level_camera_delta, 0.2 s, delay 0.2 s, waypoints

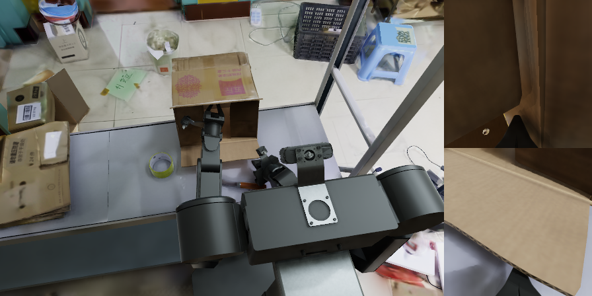R 114 1081 587, -50 54 68, 80 -1 60, 0. L -25 895 724, 9 -20 98, 15 -97 -21, 0. Camera 1113, 0 86 52, 100 0 0

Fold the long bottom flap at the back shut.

R494472528513501511501 L505519470502499501500
